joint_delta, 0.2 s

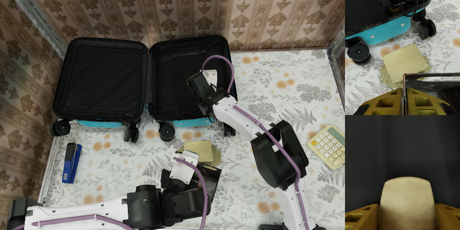R joints 33 129 98 -27 24 27, 487 -50 61, 63 -7 -78, -2 -100 7, 52. L joints -82 77 62 -45 -42 -49, 170 21 201, 72 -24 -65, -31 -95 0, 2. Camera 14 -12 898, 41 11 -90, 5 -99 -10

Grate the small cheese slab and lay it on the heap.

R500494515468502497498 L495507498488508501498
